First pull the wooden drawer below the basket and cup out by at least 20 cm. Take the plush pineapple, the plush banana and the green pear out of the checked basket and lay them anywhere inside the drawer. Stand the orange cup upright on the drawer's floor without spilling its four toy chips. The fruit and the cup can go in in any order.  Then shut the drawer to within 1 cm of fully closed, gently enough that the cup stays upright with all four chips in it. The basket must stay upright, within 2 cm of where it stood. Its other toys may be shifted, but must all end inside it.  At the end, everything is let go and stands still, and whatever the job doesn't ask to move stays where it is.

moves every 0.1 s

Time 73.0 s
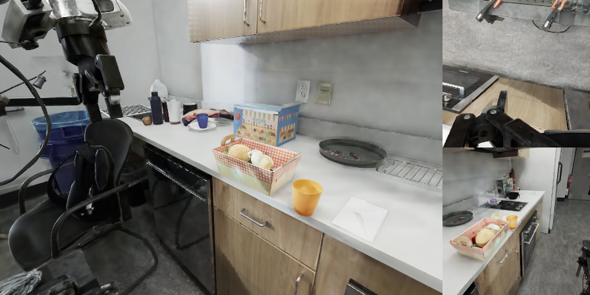C521 R447527351516597483423523560089e385457254

R508511506499496497460
R516523512497492494460
R517524513497491494460
R521530516496490493462
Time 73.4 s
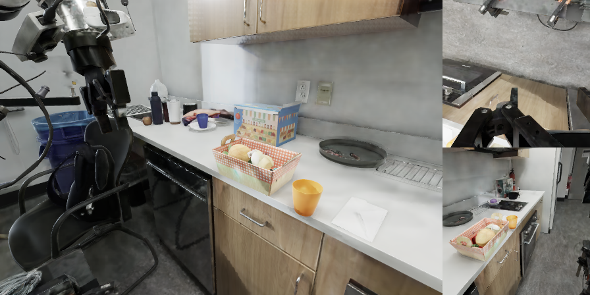C521 R449533353520596482422527556063e387456257

R524532518496488492471
R528534520495486490481
R523527516496489492490
R523527516496489493500
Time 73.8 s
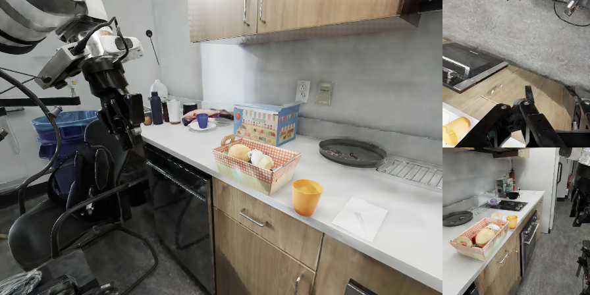C521 R455542358530593480418535546038e390453263

R526528518496488492500
R530532520495487491500
R524527516496489493500
R524529517496489493500
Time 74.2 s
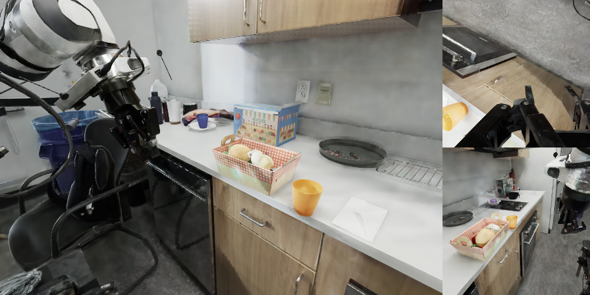C521 R462551363539590480417543534038e394450271

R525529519496489492500
R528533521496488490500
R521527517498491493500
R521530518498491493500
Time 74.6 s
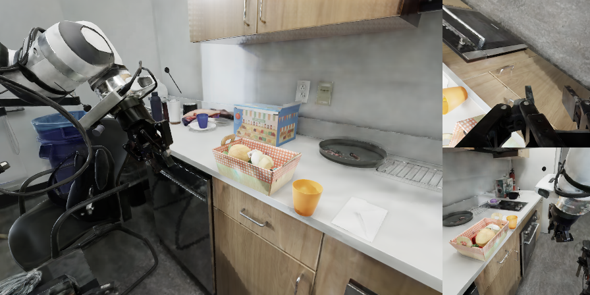C521 R468559367548586481417551523038e399449280

R523530520497490492500
R526534522497488491500
R520528519498491494500
R520530521498491495500
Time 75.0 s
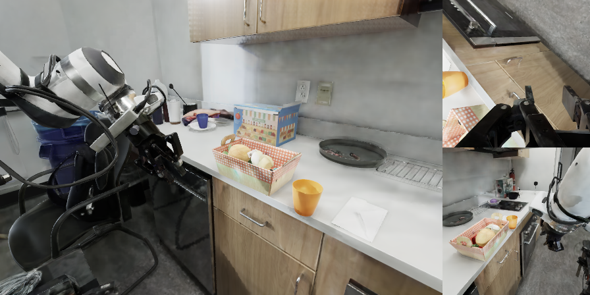C521 R474568371557580483420559511038e407448289

R523530524498490494500
R526533528498489492500
R520528525499492495500
R520531526499492495500
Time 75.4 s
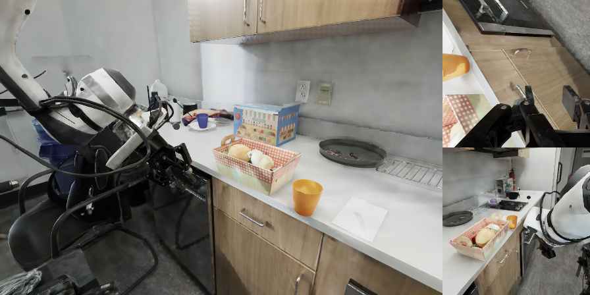C521 R480577375565575487424566501038e417449298

R523531528498490494500
R527534528497489493500
R522528522498492494500
R523530523497493494500
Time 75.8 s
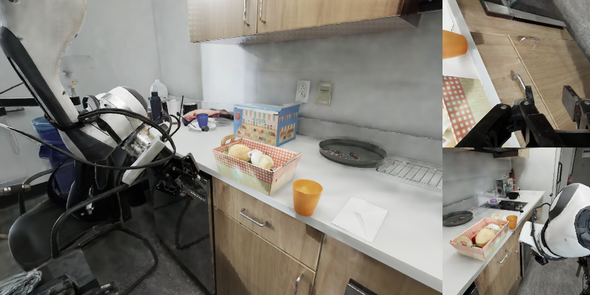C521 R486586381571570493429570490038e429453306

R526531524497492493500
R529534526497490491500
R523528522498492493500
R523530522497492493500
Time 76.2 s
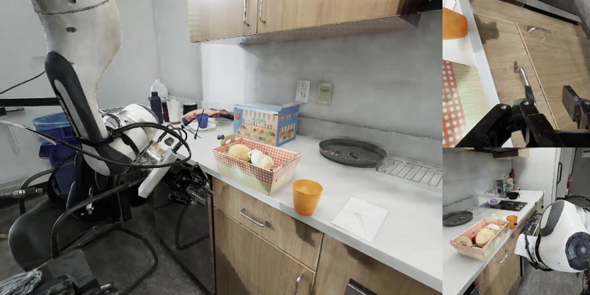C521 R492595386576565497436574480038e440459314

R524530525497492492500
R527533527497490491500
R522528523498493493500
R524530522498493493500
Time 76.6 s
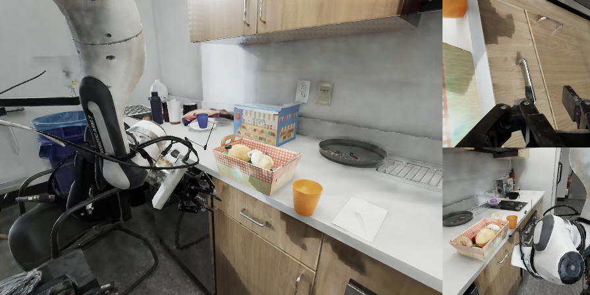C521 R498604391580560502443577472038e448466322

R526530523498492493500
R528530524498491492500
R524526521499493493500
R523523518499494494500
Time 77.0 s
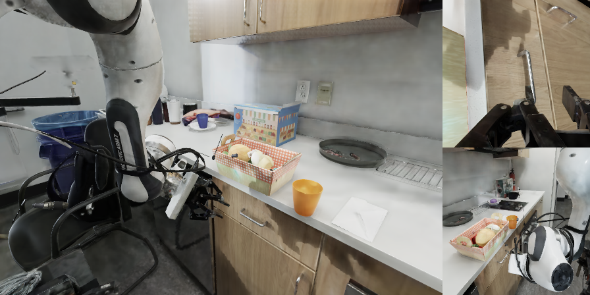C521 R504611395583556507449579465038e453473327

R521518517500495495500
R520514515500496495500
R519511513500497495500
R516509512500497495500
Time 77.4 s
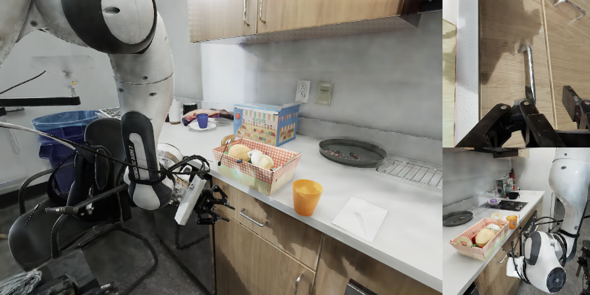C521 R509617397584554510453580462038e457479330

R514507511500497496500
R512506510500498496500
R512505509500498497500
R512504509500498497500
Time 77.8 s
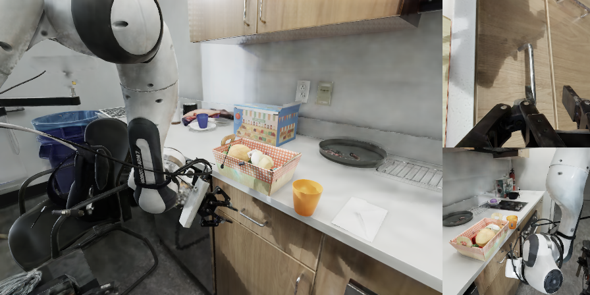C521 R512619399585552511455581461038e458482332

R512504509500497497500
R509502508500498497500
R507501507500498497500
R505499507
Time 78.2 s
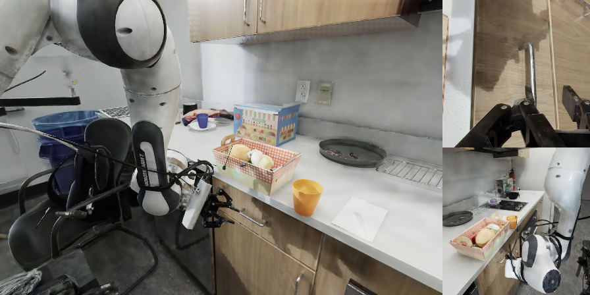C521 R513621399585552512456581460038e459483333

R505498506
R505497506
R505497505
R504498504
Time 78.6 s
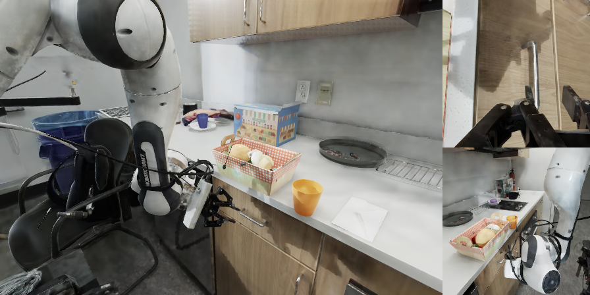C521 R514620400585550513458581460038e459484333

R502499503
hold
hold
hold
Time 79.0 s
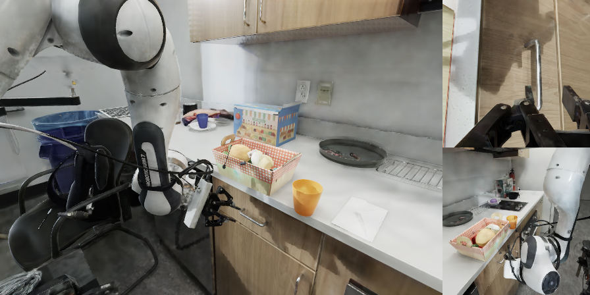C521 R514620401586549513459582460038e458484334

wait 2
R511505498
R519508497
R524511496
R522513498
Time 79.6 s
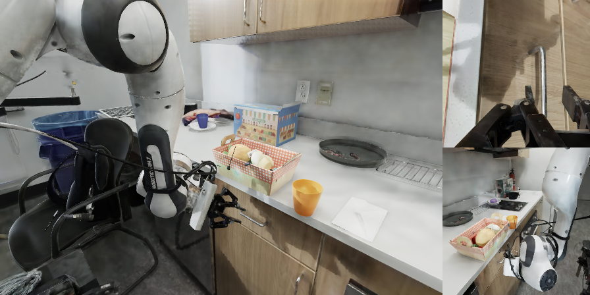C521 R519621400587547513461583459038e460486334

R518514500501500503500
R514513502501500504500
R511512502501500504500
R509511502501500504500
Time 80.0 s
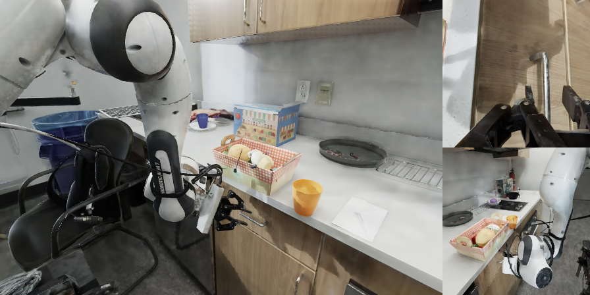C521 R524623400587547513461583460038e462488334

R508510502501500504500
R508510502501500504500
R508510502501500504500
R506509501500500504500
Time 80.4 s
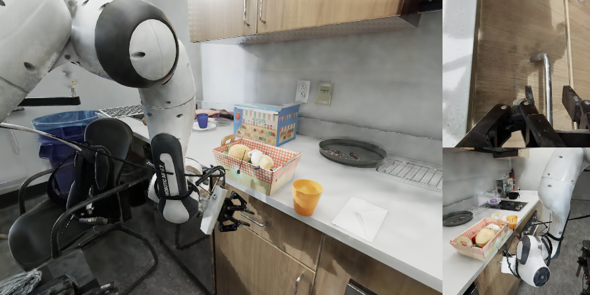C521 R526625401588547513461583460038e463490335

R503508500500500504500
R501506500500499504500
R500505500500499504500
R500504500500499504500
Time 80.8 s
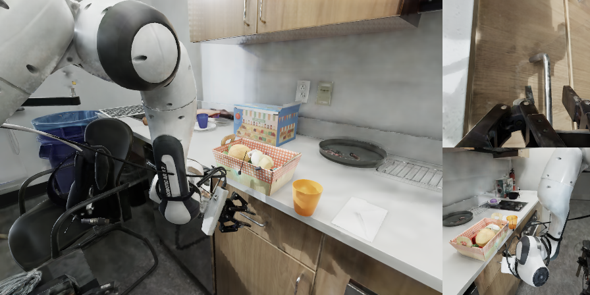C521 R527626401587547513461583460038e463491335

R500504500500500504500
R501503499500500503500
hold
hold
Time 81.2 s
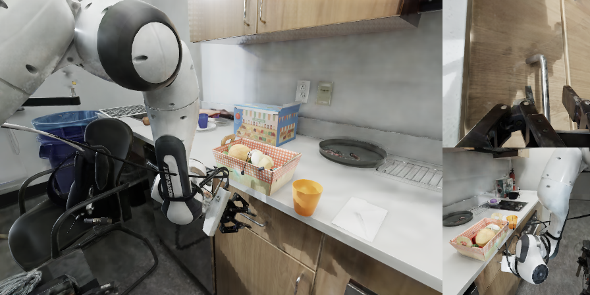C521 R527627400586549513459582461038e464491334

R498500501
R498499502
R498499502
hold
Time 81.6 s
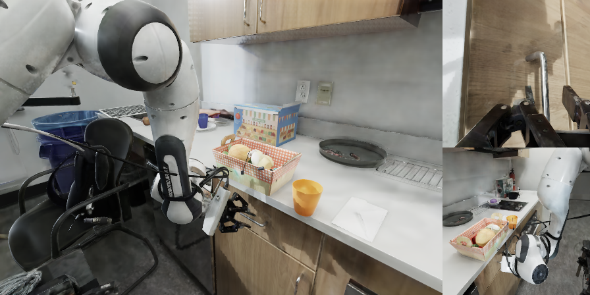C521 R527627401586550513459582460038e464491334

hold
hold
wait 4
R500500499500500500462
R500500499500500500462
